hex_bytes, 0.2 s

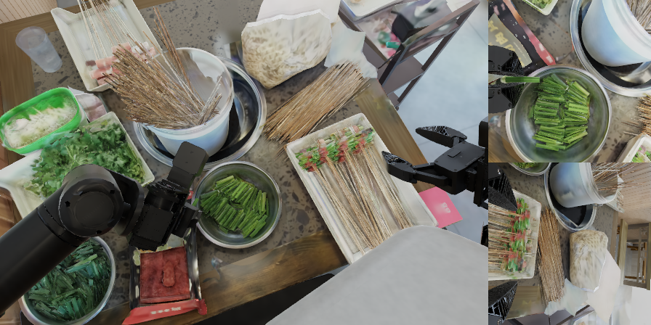R 319 641 318, -45 58 68, 84 1 54, 92. L -119 739 195, 9 95 31, 90 6 -43, 7. Camera 875, 0 92 38, 100 0 0

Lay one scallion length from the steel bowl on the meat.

8008008008008008000007F7813804800800800F69
